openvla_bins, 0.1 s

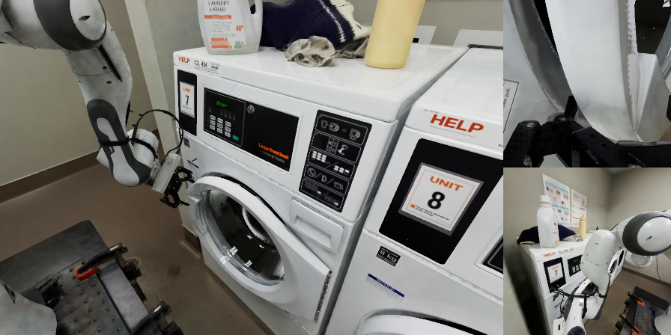R -224 103 928, 65 47 59, -33 88 -34, 77. Camera 144, -2 -82 -57

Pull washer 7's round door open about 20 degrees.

122 129 122 122 125 133 214
